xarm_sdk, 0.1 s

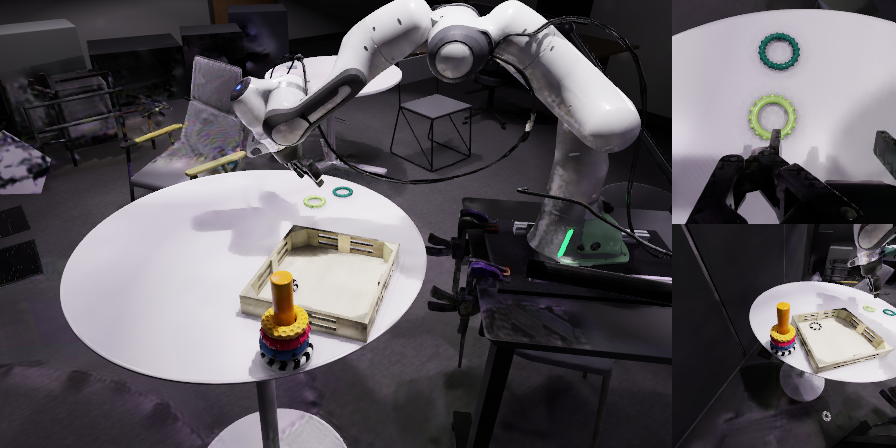R 630 -162 111, -41 -37 -84, -73 68 5, 80. Camera 405 1069 741, 11 -84 -53, -99 -13 0
arm.set_servo_cartesian([630.4, -162.2, 110.6, 176.5, -33.1, -131.3])
arm.set_gripper_position(776)

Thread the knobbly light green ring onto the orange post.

arm.set_servo_cartesian([641.5, -213.4, 86.4, 179.7, -37.9, -130.2])
